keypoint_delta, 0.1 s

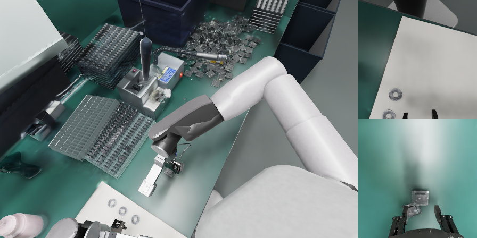R -37 812 225, 0 100 0, -84 0 55, 47. L -188 790 -8, 13 99 -2, -18 0 -98, 44. Camera 879, 0 88 48, 100 0 0

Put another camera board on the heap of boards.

R501501501503500498496500502 L500500500500499504499499495
